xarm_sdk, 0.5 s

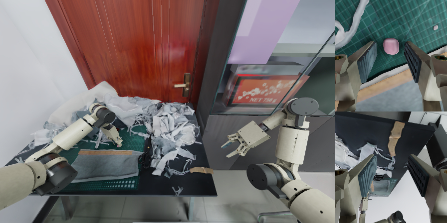R 437 -298 166, -8 58 -81, -99 -15 -1, 41. L 573 329 25, 6 -3 -100, -45 -89 0, 37. Base. Camera 121 -2 675, 78 0 -63, 0 -100 1
right.set_servo_cartesian([436.8, -298.5, 166.4, -179.5, 36.0, -81.3])
right.set_gripper_position(460)
left.set_servo_cartesian([573.5, 328.7, 24.8, 179.9, -4.2, -26.5])
left.set_gripper_position(410)
base.move(0.0, 0.0, 0.0)

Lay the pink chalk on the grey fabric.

right.set_servo_cartesian([436.9, -298.4, 166.6, -179.5, 35.9, -81.3])
right.set_gripper_position(468)
left.set_servo_cartesian([574.0, 328.4, 20.8, 179.9, -4.2, -26.5])
left.set_gripper_position(412)
